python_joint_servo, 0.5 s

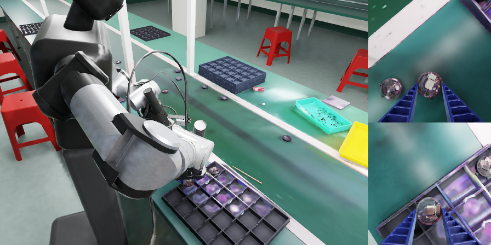R joints -45 -79 71 -116 -77 41 -121, 283 -215 52, 8 40 -91, 98 -21 0, 41. L joints -27 16 -55 -116 6 97 42, 279 -11 45, 38 -14 -92, -33 -94 0, 41. Camera 82 -803 788, 24 76 -60, 95 -30 0
right.servo_j([-0.792, -1.382, 1.232, -2.027, -1.337, 0.716, -2.103])
right.gripper.move(0.041)
left.servo_j([-0.464, 0.272, -0.964, -2.030, 0.100, 1.690, 0.725])
left.gripper.move(0.041)

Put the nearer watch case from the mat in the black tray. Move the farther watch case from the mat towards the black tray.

right.servo_j([-0.786, -1.383, 1.232, -2.005, -1.356, 0.705, -2.134])
right.gripper.move(0.029)
left.servo_j([-0.509, 0.282, -1.001, -2.006, 0.129, 1.674, 0.674])
left.gripper.move(0.029)
